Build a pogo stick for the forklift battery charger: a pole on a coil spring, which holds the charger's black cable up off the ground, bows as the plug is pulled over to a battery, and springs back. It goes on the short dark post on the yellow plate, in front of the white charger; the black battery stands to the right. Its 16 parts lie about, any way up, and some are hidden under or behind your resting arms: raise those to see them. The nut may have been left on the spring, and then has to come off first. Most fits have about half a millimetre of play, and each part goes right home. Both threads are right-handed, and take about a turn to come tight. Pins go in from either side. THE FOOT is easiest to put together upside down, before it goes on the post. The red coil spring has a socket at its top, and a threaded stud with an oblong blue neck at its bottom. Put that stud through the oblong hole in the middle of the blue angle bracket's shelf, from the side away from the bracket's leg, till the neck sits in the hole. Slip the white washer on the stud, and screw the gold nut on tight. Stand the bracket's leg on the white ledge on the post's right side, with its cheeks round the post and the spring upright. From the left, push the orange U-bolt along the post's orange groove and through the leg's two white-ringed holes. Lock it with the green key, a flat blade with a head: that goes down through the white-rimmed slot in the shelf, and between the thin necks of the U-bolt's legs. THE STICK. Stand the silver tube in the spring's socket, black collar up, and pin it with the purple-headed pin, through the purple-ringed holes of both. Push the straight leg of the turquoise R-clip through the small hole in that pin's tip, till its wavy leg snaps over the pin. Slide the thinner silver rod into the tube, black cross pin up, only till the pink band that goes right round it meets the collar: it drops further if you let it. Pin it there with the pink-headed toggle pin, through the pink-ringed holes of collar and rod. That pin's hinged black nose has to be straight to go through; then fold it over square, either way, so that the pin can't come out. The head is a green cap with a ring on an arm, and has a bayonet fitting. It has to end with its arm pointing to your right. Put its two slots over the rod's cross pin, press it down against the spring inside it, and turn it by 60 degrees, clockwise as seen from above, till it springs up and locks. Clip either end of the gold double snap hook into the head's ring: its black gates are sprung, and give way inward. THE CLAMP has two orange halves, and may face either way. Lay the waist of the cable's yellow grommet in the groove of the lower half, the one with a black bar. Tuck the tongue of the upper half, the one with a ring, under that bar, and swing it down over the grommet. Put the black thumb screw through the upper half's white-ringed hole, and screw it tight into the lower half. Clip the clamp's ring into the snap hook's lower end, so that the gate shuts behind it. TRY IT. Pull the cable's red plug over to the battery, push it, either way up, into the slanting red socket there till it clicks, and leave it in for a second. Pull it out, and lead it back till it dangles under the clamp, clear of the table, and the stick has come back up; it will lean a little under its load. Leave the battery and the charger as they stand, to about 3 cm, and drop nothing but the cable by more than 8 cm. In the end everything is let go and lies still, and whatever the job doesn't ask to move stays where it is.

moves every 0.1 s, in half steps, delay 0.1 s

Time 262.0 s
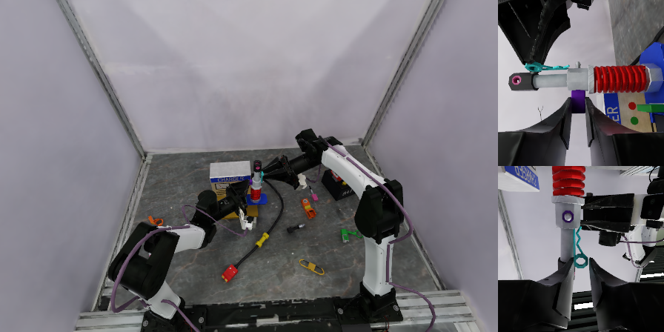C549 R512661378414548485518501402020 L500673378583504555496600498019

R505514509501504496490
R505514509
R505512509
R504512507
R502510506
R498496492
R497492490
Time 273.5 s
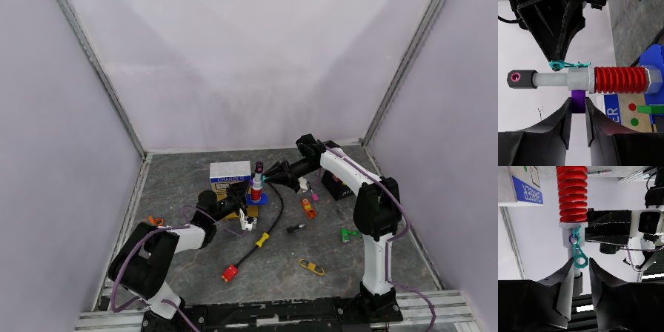C549 R514669379414549483518498402020 L500673378584504554496600499020

R502492499
R500492500
R500492500
R500492500
R500492500
R500492500
R500492500
R500492500
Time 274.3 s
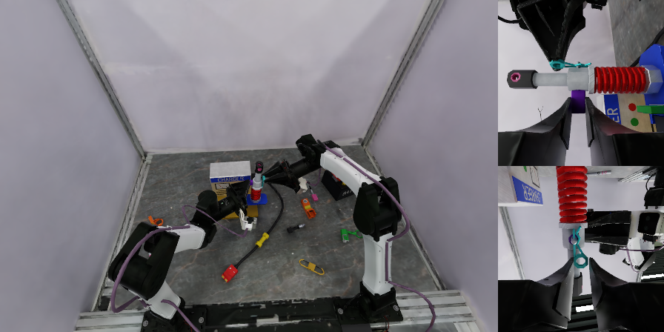C549 R514669379414549483518499402020 L500673378584504554496600499020

R500492500
R500494500
R500494500
R500494500
R500494500
R500494500
R500494500
R500494500
R500494500
R500494500
R500494500500498500514 L500500500500500500520
R500496500500500500514 L500500500500500500520
R500494500500500500514 L500500500500500500519
R493494496
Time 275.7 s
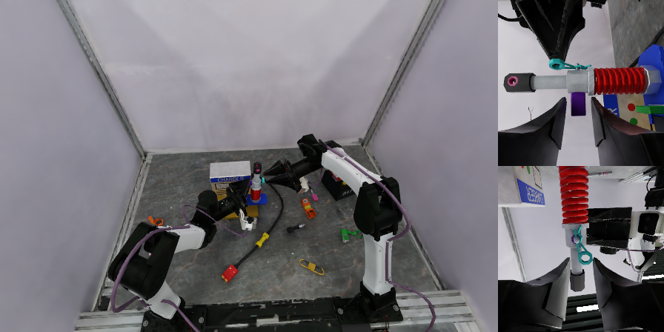C549 R516669380414549485517499401032 L500674378584505554496600498037

R482492489501494502500
R482492489501494502500
R487492491
R524484495504494501500 L456500486499496498500
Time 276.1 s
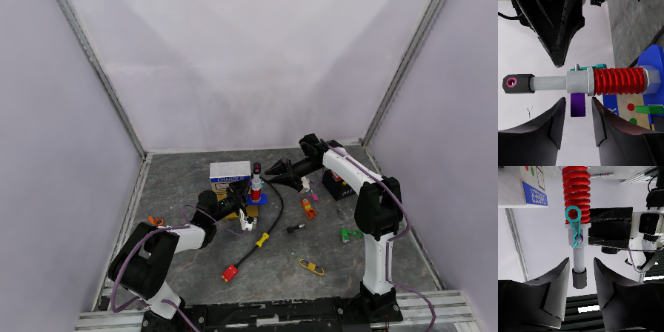C549 R516669380415550485516498401034 L500674378584505554496600498038

R566478500508492498500 L414502471496492495500
R574490504514490492500 L398508463488480487500
R573506506519488486500 L403506466481468476500
R554524501522486481500 L427510469475462470500
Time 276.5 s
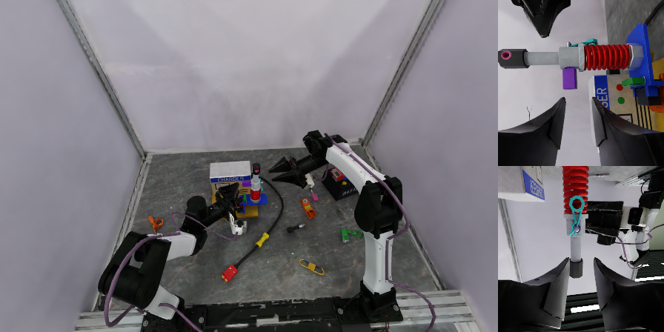C549 R522666380416551484521504402034 L489677374580506560498600492039

R540534495523482479500 L431512476472456467500
R537534498524482476500 L424508482471448465500
R537532500526482476500 L420506483471446465500
R538532503527482478500 L420512482469444465500
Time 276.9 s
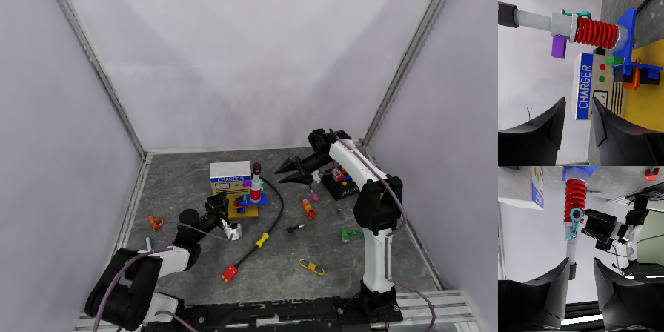C549 R526669380422560484529513405034 L479681369568507573514596478039

R541532505527484478500 L418524482465444464500
R544534508528484475500 L415536481461444465500
R546534509528486475500 L415546479459444466500
R547532511530484475500 L414550477457444467500
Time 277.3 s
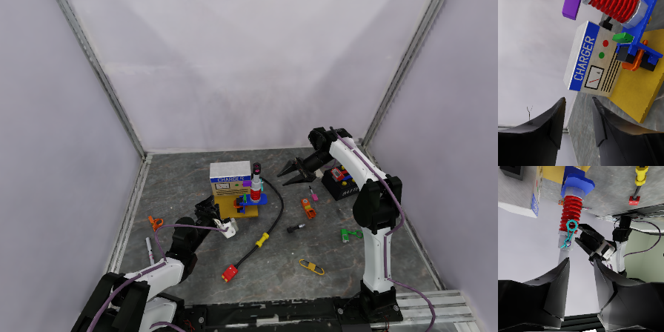C549 R530672380429569486539522411034 L468682366549509587535589471039

R545532512528484475500 L413554473457444467500
R546530514531484477500 L411556472455444467500
R546528514531486477500 L410560470455444467500
R548528513533486476500 L408560470453442468500
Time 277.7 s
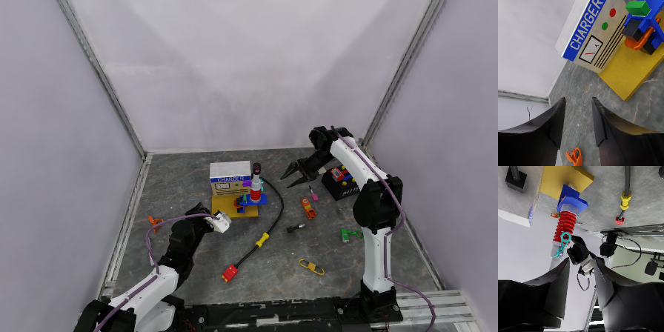C549 R534676380437577489549528418034 L457687363530519594556576467039

R548528515533486476500 L412556469455442467500
R548524513535484475500 L414544471458444469500
R548516513537484477500 L416528474463444467500
R548510513539484478500 L418520476466444468500
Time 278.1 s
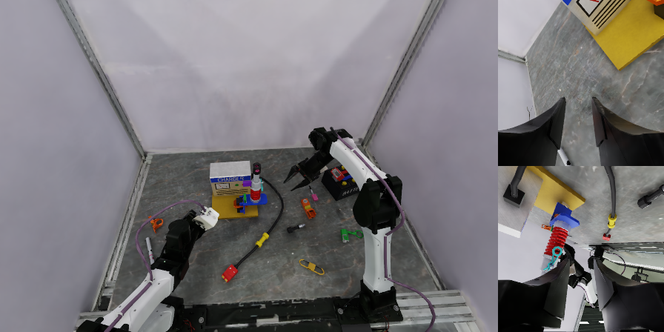C549 R538683382446584492559531426034 L445697357509538592574559468039

R549506513541484478500 L422522475466446468500
R548500515541484478500 L426524474466448468495
R547500518543484477500 L425526472463448467495
R547504518541486478500 L427528471463448467500
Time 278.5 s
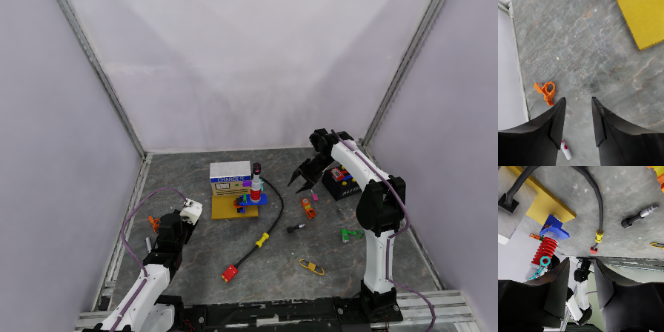C549 R542686382455589499568534436034 L433701353491554584589542482036

R546506516541486478500 L432526472465450466500
R545506518541484478500 L436526473466452468500
R544502523543484477500 L438524472465454466500
R542502523543484477505 L438524474467454466500
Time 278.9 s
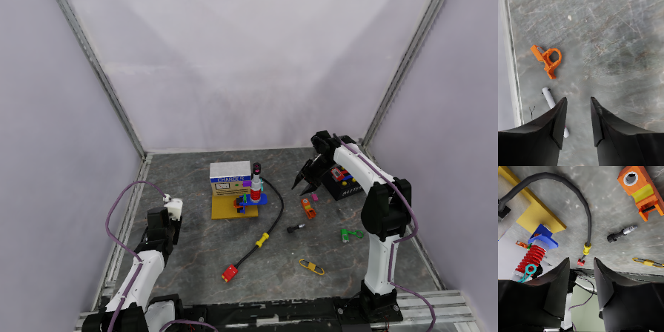C549 R547690382463592507576535446034 L420707348479571567596527501035

R542502523543484477505 L438522474468454468500
R540502524545484477500 L440524474468454468500
R541500526546482478500 L442522473468456468500
R541500528546484478500 L440522474468454468500
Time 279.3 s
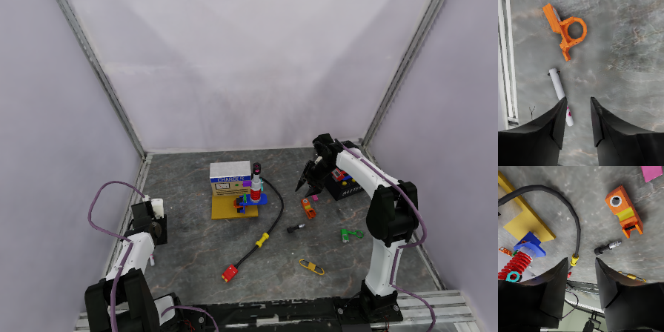C549 R551693382469594516583535456038 L411711344477584550597515520035

R540498530546484478500 L440522472468454468500
R540498530545484477500 L463512480477468478500
R540498530545484477500 L486502487485484485500
R538496531545484477500 L505492494496496493500
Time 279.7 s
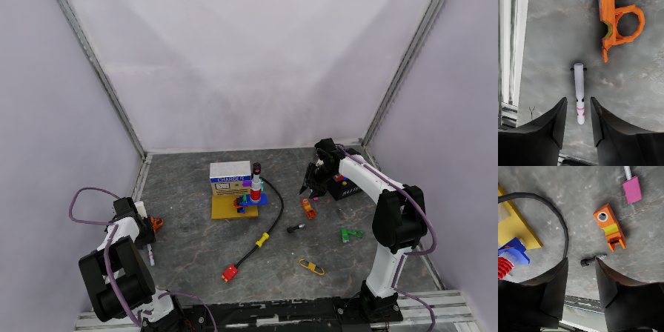C549 R556697383475593526589532468038 L400716340480593530591506542035

R536494531544484479500 L505488503
R532492532544486479500 L500486508
R530490533544486481500 L498486509
R530490531543486481500 L498488509
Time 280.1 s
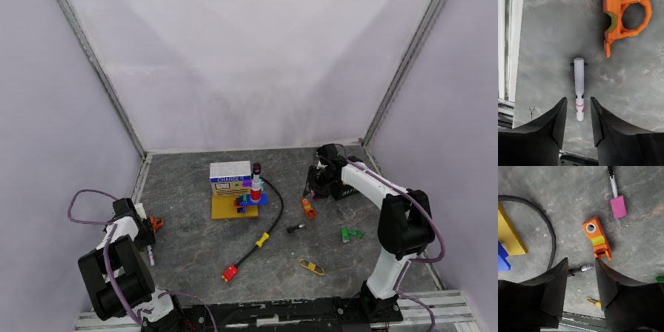C549 R560700384481591537595527482038 L401716339482595527590504544035

R530488531543486481500 L498492507
R530486533543488481500 L501496502
R530488533543488481500
R530486533543488481500
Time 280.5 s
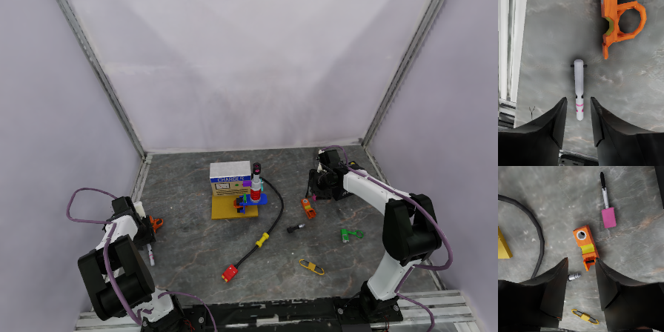C549 R564703384484588545597522492038 L401715339483595527590504544035

R530486533544488481500
R533484534544488481500
R533482534544488481500
R533480536544490481500
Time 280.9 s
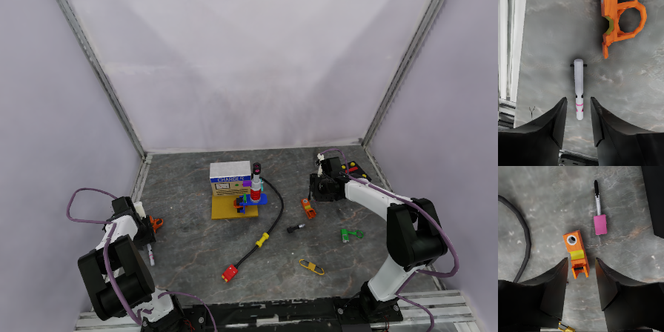C549 R567707384487584553599515502038 L401715339483595527590504544035

R531478537544490481500
R533480536544490481500
R533480536544490481500
R531496535541492484500
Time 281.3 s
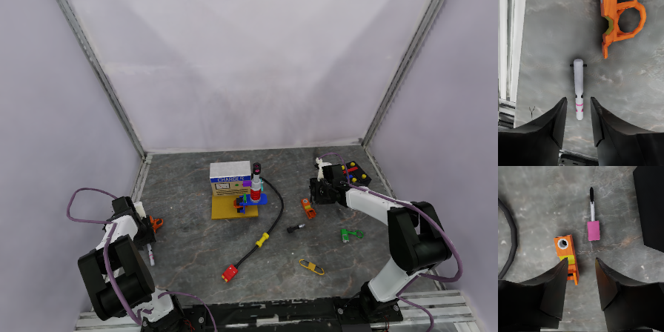C549 R569710385488578561599506512038 L401715339483595527590504543035

R529508535538496487500
R525518535533500492500
R523526535527504494500
R520520532522506496500
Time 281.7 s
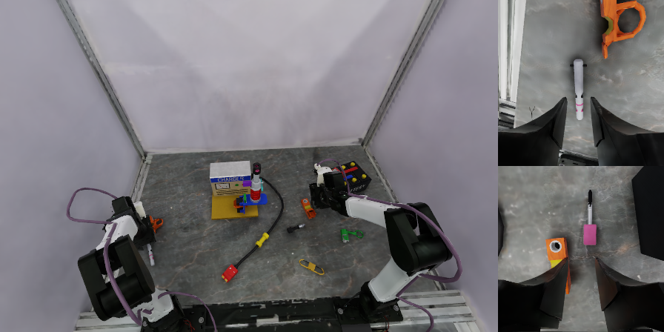C549 R570714385487573567598500518038 L401715339483595527590504543035

R520508525518508497500
R519492524518508497500
R519484522516508499500
R520488517514508498500
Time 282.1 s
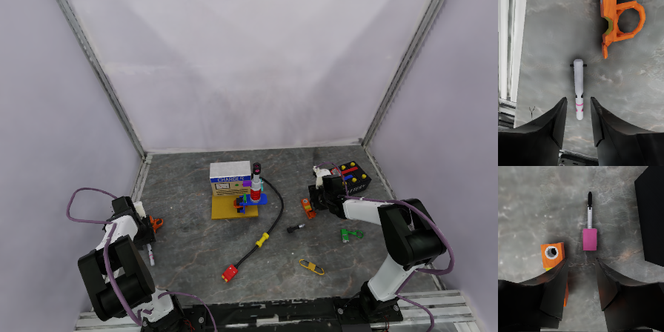C549 R570718387487570570598499518038 L401715339483595527590504543035

R520490513512508499500
R518492511510506497500
R513490511508504500500
R507488510506502500500
